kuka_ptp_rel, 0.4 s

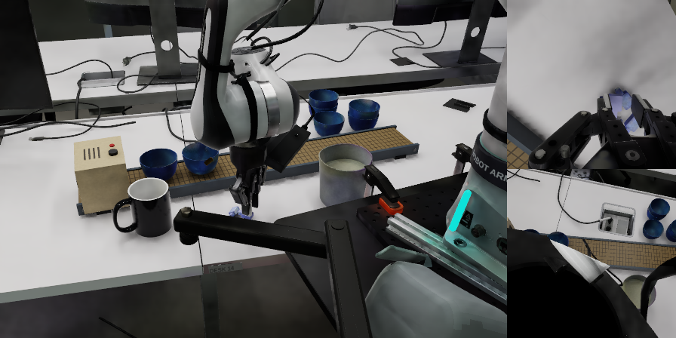R joints 42 48 -3 -130 39 176 -41, 389 235 43, -2 -1 -100, -67 74 0, 30. Camera -384 528 667, 79 -30 -54, -36 -93 0

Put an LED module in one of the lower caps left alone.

PTP_REL {A1 -0.03, A2 0.12, A3 0.11, A4 0.08, A5 0.33, A6 0.16, A7 -0.36}
GRIP(29.7)
